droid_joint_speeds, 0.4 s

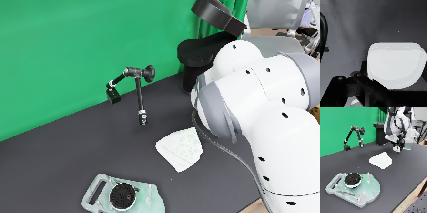R joints 4 47 -27 -109 15 155 63, 580 -283 12, 0 -24 -97, 100 -1 0, 78. Camera 79 272 871, 59 -27 -76, -42 -91 0

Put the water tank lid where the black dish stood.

[-0.01, 0.00, 0.00, 0.01, 0.00, -0.01, 0.00, 0.00]
